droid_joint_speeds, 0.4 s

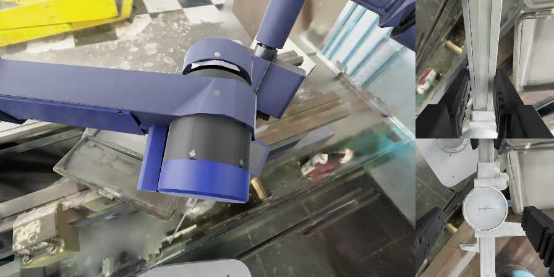R joints 39 78 12 -68 108 99 -89, 561 -108 145, -32 23 -92, 53 84 3, 55. L joints -50 104 -1 -87 -89 85 111, 494 -62 113, 18 -10 -98, 53 85 1, 14. Base. Head -6 60. Camera 330 -9 491, 50 -10 -86, -9 -99 7

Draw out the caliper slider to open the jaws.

[0.18, 0.01, 0.10, 0.21, 0.08, 0.22, -0.09, 0.32, -0.07, 0.01, -0.08, 0.04, -0.07, 0.06, 0.02, 1.00, 0.000, 0.000, 0.000, 0.00, 0.00]
